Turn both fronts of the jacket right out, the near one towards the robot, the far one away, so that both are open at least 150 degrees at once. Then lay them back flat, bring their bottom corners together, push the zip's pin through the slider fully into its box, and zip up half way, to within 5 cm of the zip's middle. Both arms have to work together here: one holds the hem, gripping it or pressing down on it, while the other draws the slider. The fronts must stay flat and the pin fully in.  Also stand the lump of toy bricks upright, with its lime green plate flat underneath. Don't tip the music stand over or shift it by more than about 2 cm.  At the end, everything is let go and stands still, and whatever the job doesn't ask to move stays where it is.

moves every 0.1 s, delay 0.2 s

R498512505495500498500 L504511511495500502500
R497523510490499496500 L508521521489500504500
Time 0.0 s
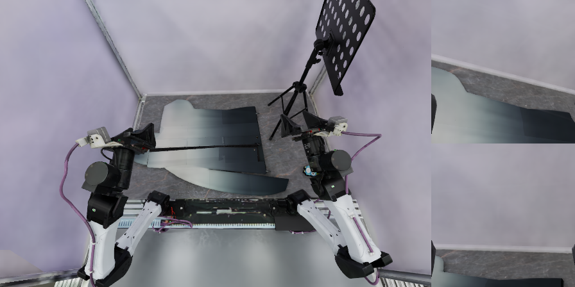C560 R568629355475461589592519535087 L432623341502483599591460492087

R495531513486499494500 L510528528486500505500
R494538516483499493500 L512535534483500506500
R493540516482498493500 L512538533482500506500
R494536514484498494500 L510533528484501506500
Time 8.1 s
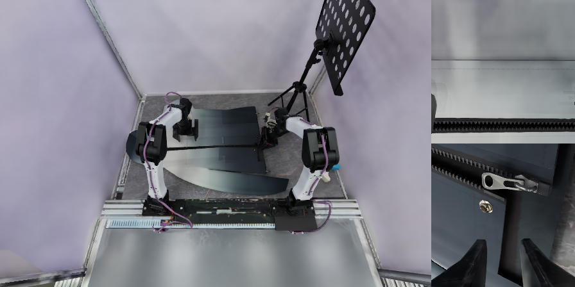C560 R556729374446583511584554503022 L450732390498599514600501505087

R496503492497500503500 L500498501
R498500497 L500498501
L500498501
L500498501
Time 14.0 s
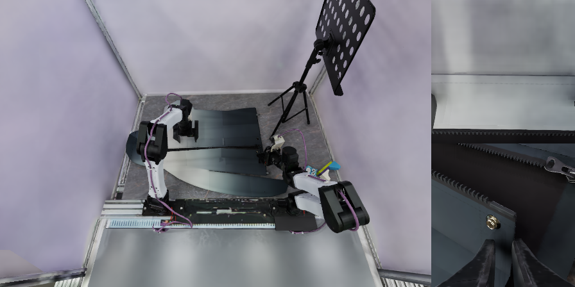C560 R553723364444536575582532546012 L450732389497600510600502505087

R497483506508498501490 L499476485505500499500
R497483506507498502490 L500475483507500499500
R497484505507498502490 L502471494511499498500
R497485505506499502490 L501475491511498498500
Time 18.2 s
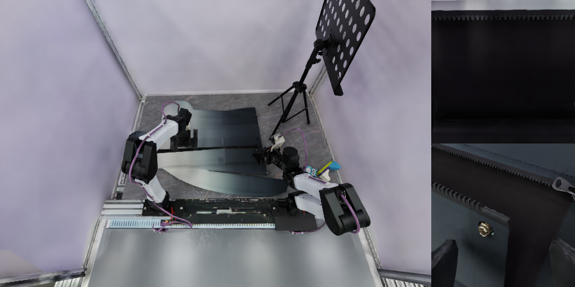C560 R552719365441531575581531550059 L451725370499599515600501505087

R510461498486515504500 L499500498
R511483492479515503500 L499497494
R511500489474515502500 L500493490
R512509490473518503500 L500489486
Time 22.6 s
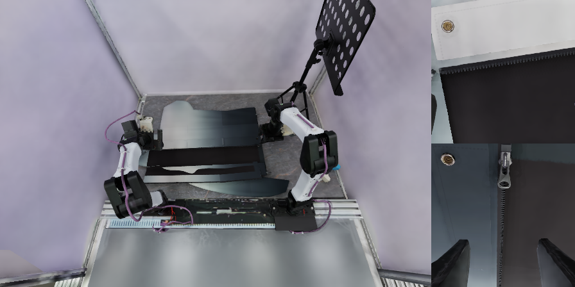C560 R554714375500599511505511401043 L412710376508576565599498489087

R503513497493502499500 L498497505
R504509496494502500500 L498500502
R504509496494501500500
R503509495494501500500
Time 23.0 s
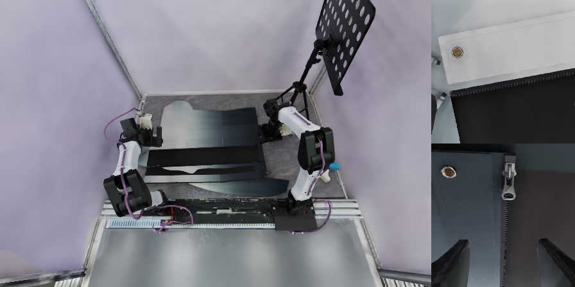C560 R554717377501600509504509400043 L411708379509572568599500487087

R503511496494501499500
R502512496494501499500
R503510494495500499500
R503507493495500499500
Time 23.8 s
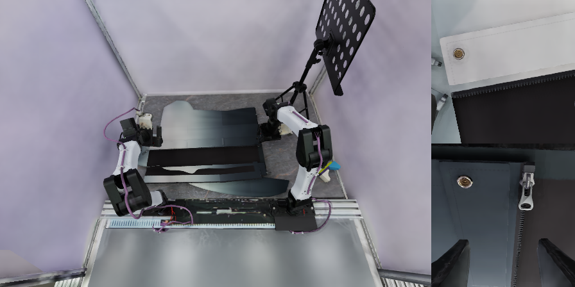C560 R554720379500600509503509400043 L411708380509572568599500487087

R504505490494500499500
R503504491495500499500
R502503492496500499500
R501500494
R500500496
R500500498
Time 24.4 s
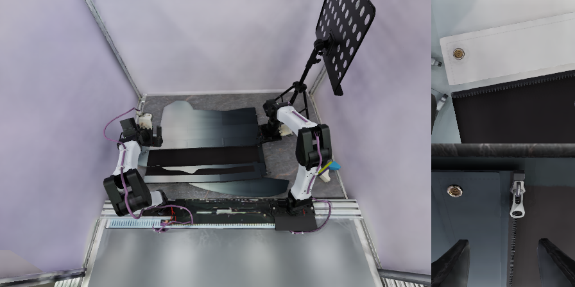C560 R555721378501600505503505400043 L411708380509572568599500487087

hold
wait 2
R497503499499499500492 L501500498502505505500
R495506498498499500492 L501500497505511510500
R493509497497498500490 L502500496508516515500
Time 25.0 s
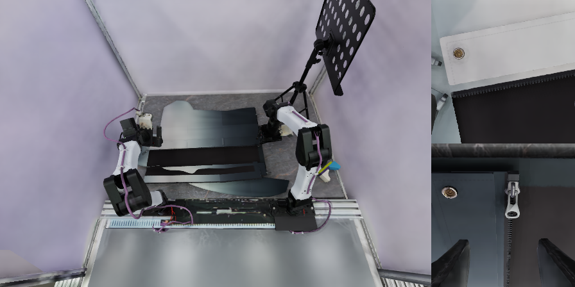C560 R555721377501600505503505400041 L411708380509573568599500487087

R492512497496498499495 L503501494510519518500
R490514497496497499492 L505503494511521519500
R489514497496496499495 L506503496511522519500
R490514499497497499493 L506503498512523519500
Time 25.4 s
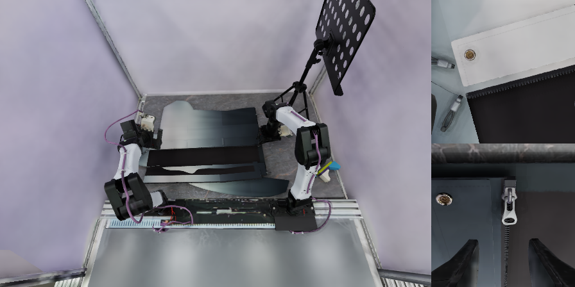C560 R554723376502600501504501400030 L411707378508570571596514475087

R492514501497497499500 L507503498512524519500
R493515502496498499500 L508502498512523518495
R495516504496499499500 L508501499511522517495
R496514504497499499500 L507501500510519514500
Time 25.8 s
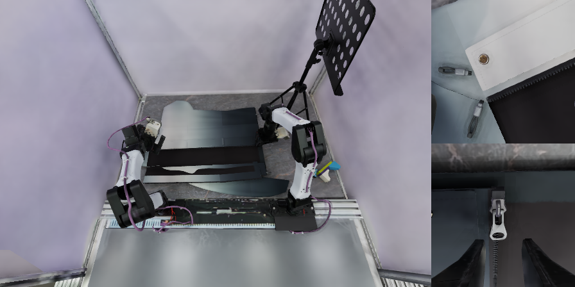C560 R552728375503600496506496400024 L412708377510565575586533460086

R496509502 L506502499510519515500
R496503502 L507504498511520515500
R497502502 L508504496511522517500
R497502502 L509502496512523518500
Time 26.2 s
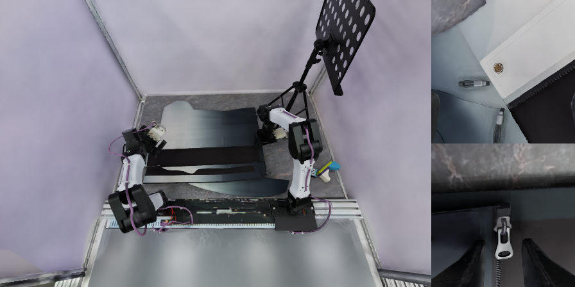C560 R552731376504600493506493400024 L413707377513561578573547451082

R497502502 L509501497512524519500
R497502502 L510502497512524519500
R497502502 L510503497512525518495
R497502502 L511504496512525518495
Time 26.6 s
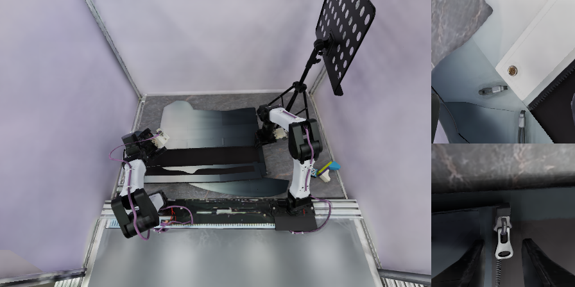C560 R552731376504600493507493400024 L413707376517557581555563444082

R499502502 L512504495512525518495
R500501501 L513504495512525519500
L514503495513525519500
L514504495513525518500
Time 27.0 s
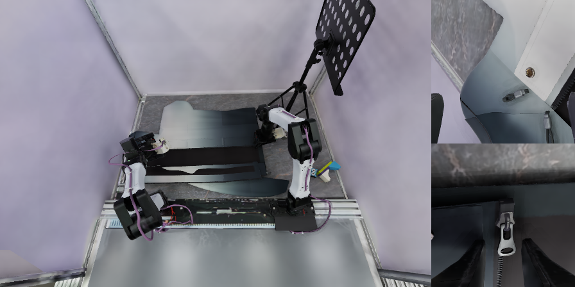C560 R551731376504600493507493401024 L414707374523553581532575442077

L513504495509520513500
L513504496506515508500
L513504497504510503500
L513507496502507500500
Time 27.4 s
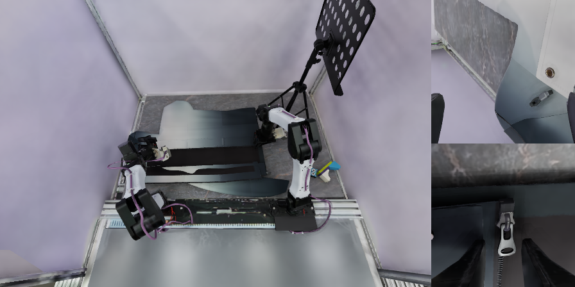C560 R551731376504600493507493401024 L415706374528550582510583446077

L511508496501506499500
L511508496500505498500
L509507496500504498500
L506504498
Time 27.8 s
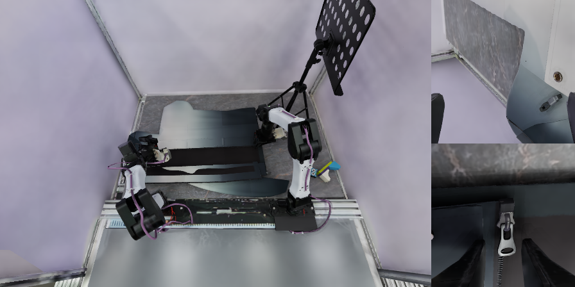C560 R551731376504600493507493401024 L417707373531549581507584446077

L504502499
hold
hold
hold
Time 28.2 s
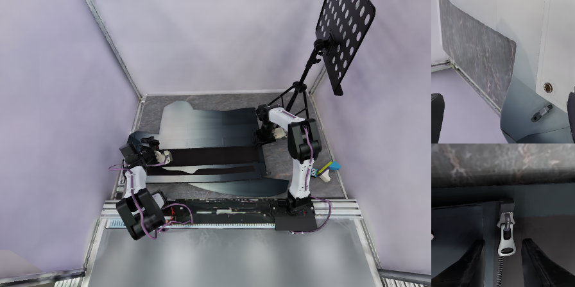C560 R551731376504600493507493401024 L419708373534549581507584446077

hold
hold
R500501499499500500476
R501501500499500500476
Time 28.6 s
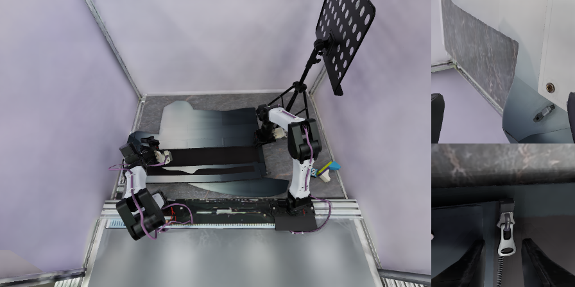C560 R551731376504600493507493401024 L418707373534548581507584447077

R501501498499500500485
R501500498499500500488
R501500498499500500488
R501500498499500500488
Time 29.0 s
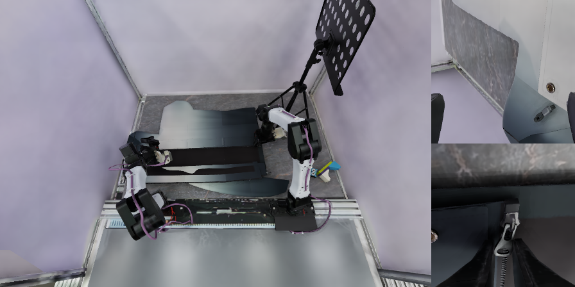C560 R551731377504600494507494400012 L418707373534548581507584447077

R501495499
R501489499
R501483500
R500477501
R500470503
R500466505
R500463508
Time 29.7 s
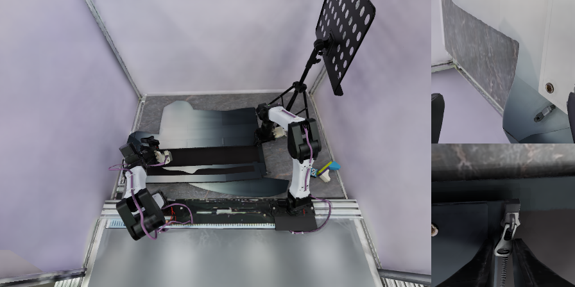C560 R551729377504600493507492401012 L418707373534548581507584447077

R501463508
R501463509
R501464508
R501472504
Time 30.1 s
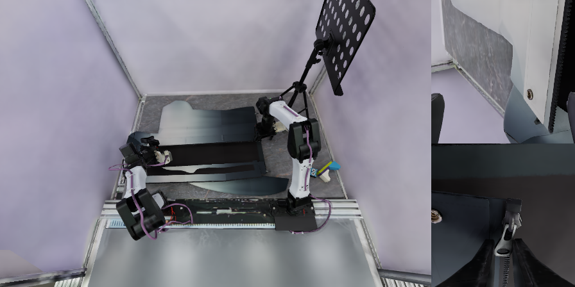C560 R550720381504600494507494400012 L418707373534548581507584447077

R502481499
R503488495
R503490494
R503490495
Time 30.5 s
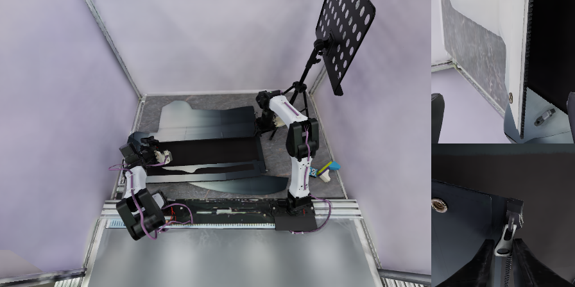C560 R550715383504600494508494400012 L418707373533549581507584447077

R503490496
R502490497
R502491499
R501493499
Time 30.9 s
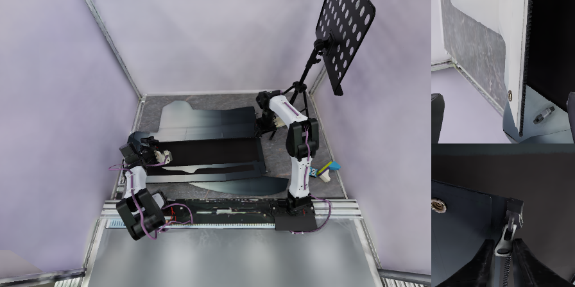C560 R550715382505600493508492401012 L418707373533549581507584447077

R500495499
R499495500
R499496501
R499496501
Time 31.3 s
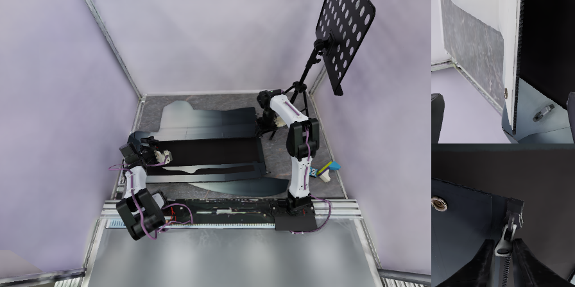C560 R551714382505600492508491401012 L418707373533549581507584447077

R499496501
R499496501
R499497501
hold
hold
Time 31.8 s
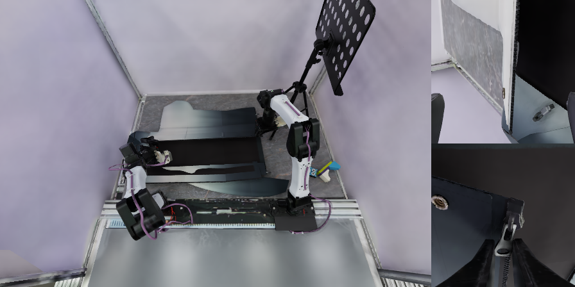C560 R551713382504600493508493401012 L418707373533549581507584447077

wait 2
L499504507
L499508515
L499512522
L499513527
L498504522503500502500
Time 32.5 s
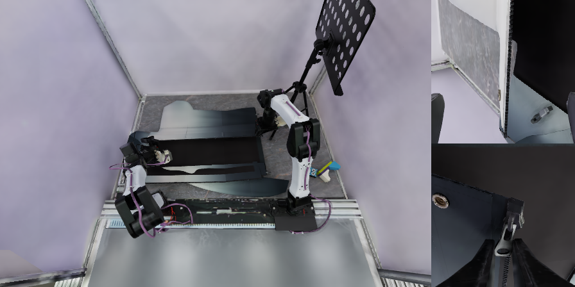C560 R551713382504600493508493401012 L419711375534550580508583444077

L496499522504499502500
L496496522505499503500
L497498523504500502500
L497496519504500502500
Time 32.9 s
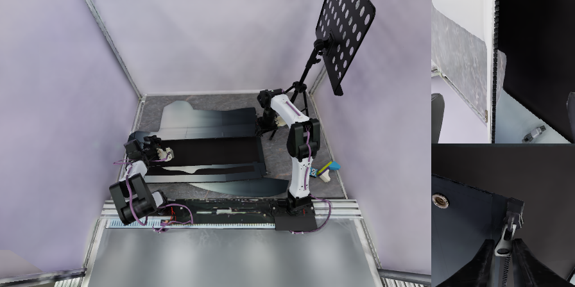C560 R551713382504600493508493401012 L419715379534551579508582444077

L496492519505500502500
L495489519506500502500
L496490520505500502500
L496492520504500502500
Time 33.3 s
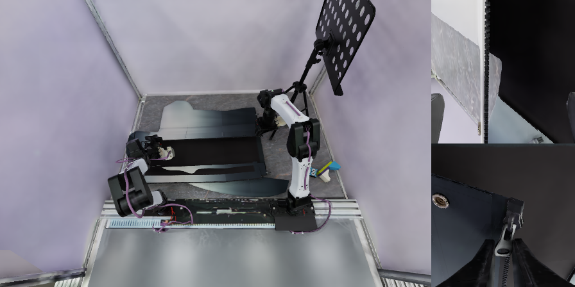C560 R551713382504600493508493401012 L419717382534551579508582443077

L497490521505500502500
L497490520505500502500
L497489517505500502500
L497488515505500502500
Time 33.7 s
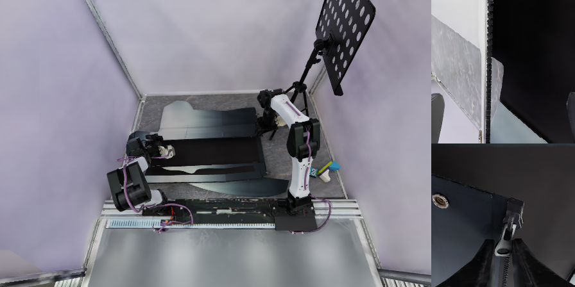C560 R551713382504600493508493401012 L418719384534552579508582443077

L497487513505501502500
L497487512504501502500
L497488512504501502500
L497489511504501502500
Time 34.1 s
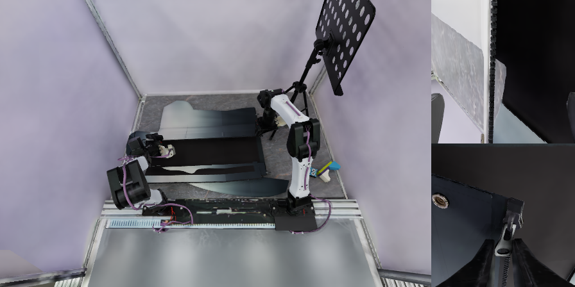C560 R551713382504600493508493401012 L418719385533551579508582444077

L498492509503501502500
L500496505
L501497503
L501498501
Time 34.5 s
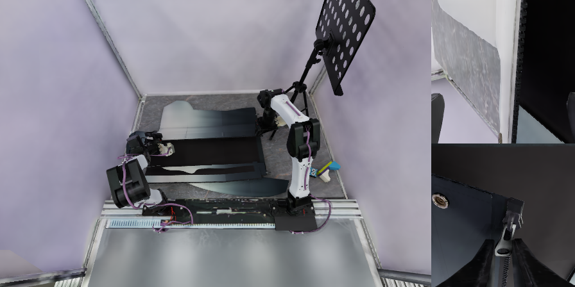C560 R551713382504600493508493401012 L417716388533550580507584446077

hold
hold
hold
L500497501500500500488
L500495502500500500488
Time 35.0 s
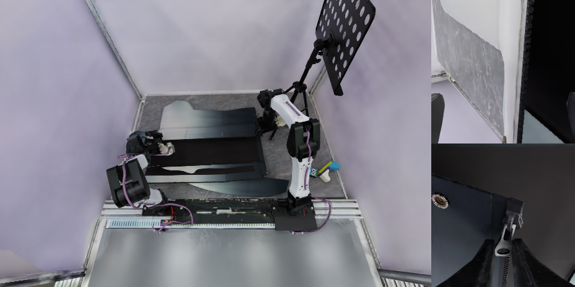C560 R550713382504600493508493401012 L418716388533549580507584446077

R500500500500500500514 L500493503500500500480
R500500500500500500507 L500493502500500500488
R500500500500500500524 L500497499499500500491
R501501499499500499514 L501499498
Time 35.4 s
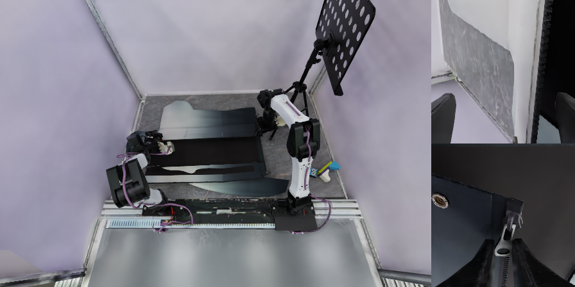C560 R550713382504600493508493401021 L417714389533548581506585447055

R502501498499500499512 L501499498
R502500498 L500499498
R502500498 L500498498
R501500498 L500498498
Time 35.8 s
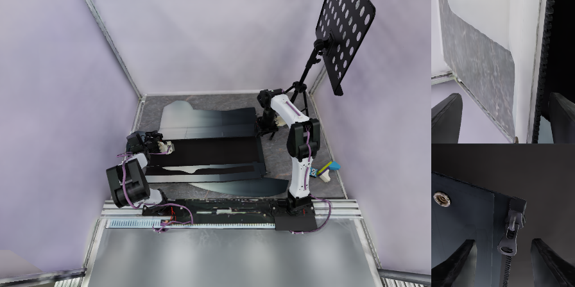C560 R550713382503600494508493401035 L417714389533549581506584447054

R501492498501500500500 L500498499
R501482499502500500500 L500497500
R502474499504500501500 L500498500
R501466499506500501500
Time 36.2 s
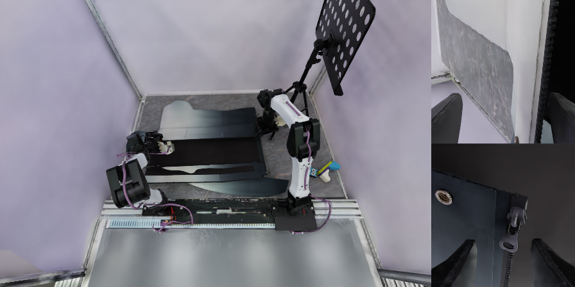C560 R550713382503600494508493401035 L418714389533549580506584446054

R502472483505500501500
R503478467504500501500
R503487454
R502494463
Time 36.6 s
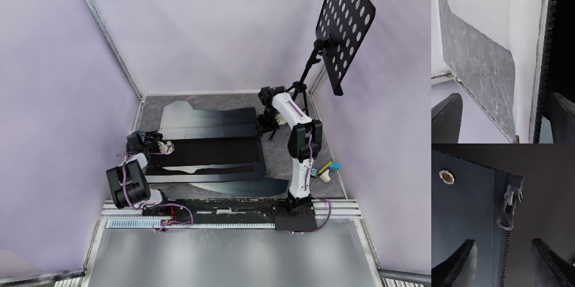C560 R551706380503600497508497400035 L418714389533549581506584446054

R499502467
R498508468503501501500
R499511467
R501518475504502503488
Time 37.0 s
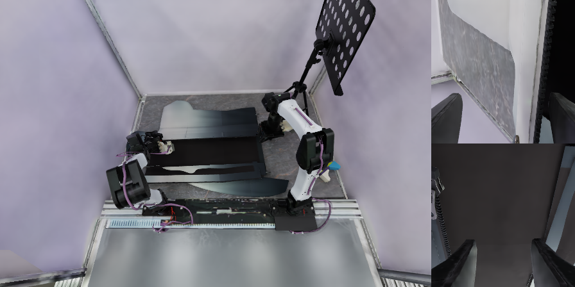C560 R553706367503600496508496400035 L418714389533549581506584446054

R503527486506503505488
R503528493505503504491
R503533499505503505488
R505534507507504506488
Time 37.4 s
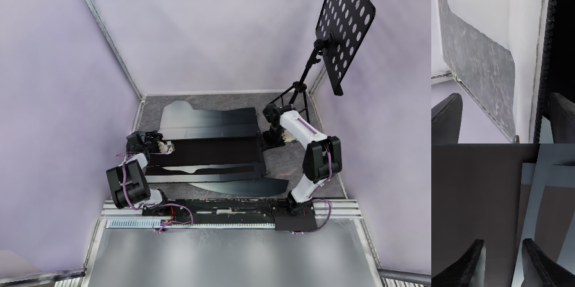C560 R554713357502600496508496400024 L418714389533549581506584446054

R505530505507503505491
R506533504507503505492
R504534506508502506493
R503529505507501506500
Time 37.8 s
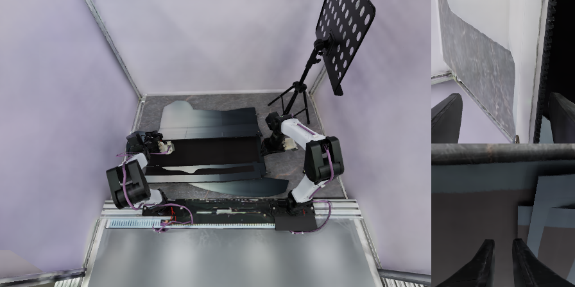C560 R556723357499600498503498400009 L418714389533549581506584446054

R502525506504500504496
R499520508502499503500
R498523505498499501500
R499526500494499500500
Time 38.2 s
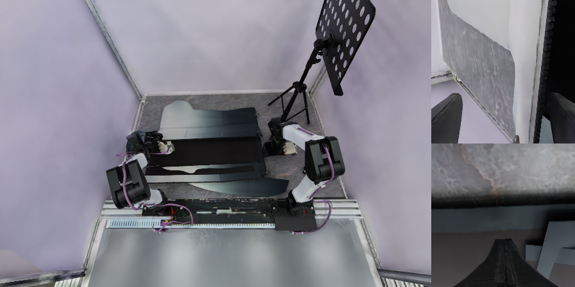C560 R557730358496600502501502400000 L418714389533549581506584446054

R500520498495499500500 L500496503497501498500
R500513499497499500500 L499492506493502497500
R501513498 L499488509490502495500
R501512498 L499488511488503494500
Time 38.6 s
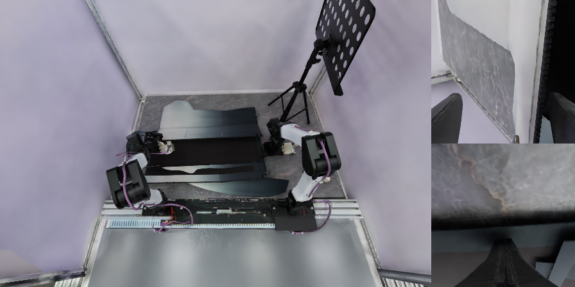C560 R557733358495600498501498400000 L417713389534550580507583445054

R501512497 L501496509484502491500
R501512497 L503504506480502488500
R501512497 L504506505478502485500
R502512498 L505504505477502484500
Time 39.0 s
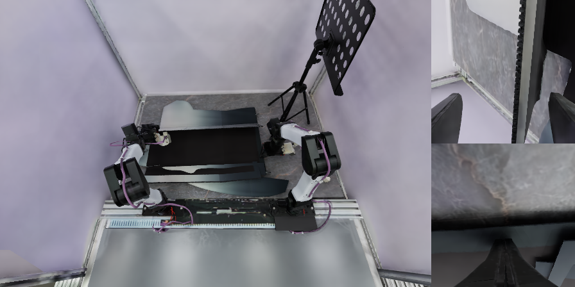C560 R557733358495600498501498400000 L415705396535554576508580440054

R502512498 L506504505477501481500
R502512498 L506505504476500480500
R501512498 L507507503474498476500
R501512498 L507507503473496474500
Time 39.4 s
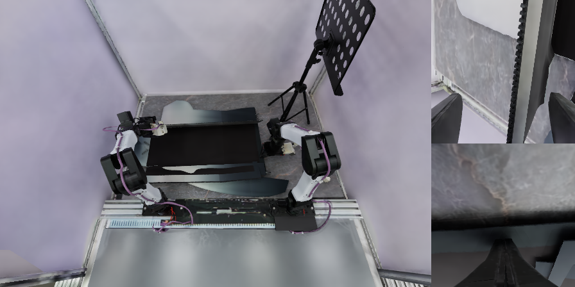C560 R557733358495600498501498400000 L413702402541561568514569429054

R501512497 L507507503472495472500
R502512498 L507506503472494471500
R502512498 L506506502472493471500
R502512498 L506506501472492472500
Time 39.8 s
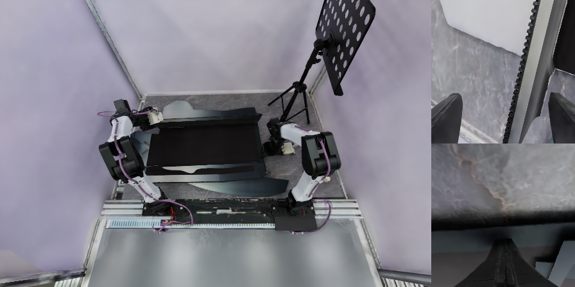C560 R557733358495600498501498400000 L412701409550564558527552419054

R501512498 L506506499474492473500
R501512498 L507506498476491475500
R501512497 L507506493481493479500
R502512498 L507506493483493480500
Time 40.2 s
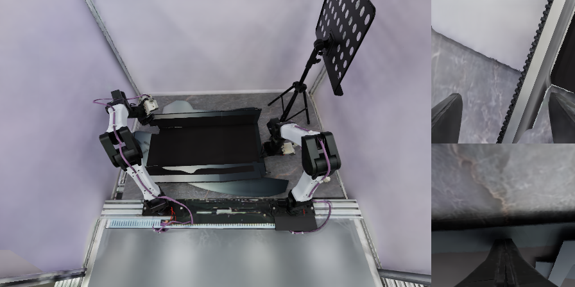C560 R557733358495600498501498400000 L411701415557565551540533414054

R502512498 L506505495484494481500
R502512498 L504504499485493482500
R501512498 L505505497487495485500
R501512497 L505506495487495485500
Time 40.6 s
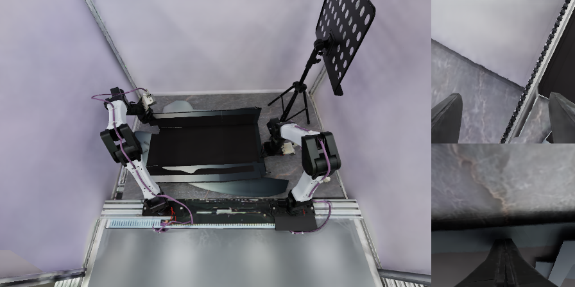C560 R557733358495600498501498400000 L410701417561563548547521414054

R502512497 L505504495487495485500
R502512498 L504503499487494484500
R502512498 L504505498487494484500
R502512497 L504506494489496486500
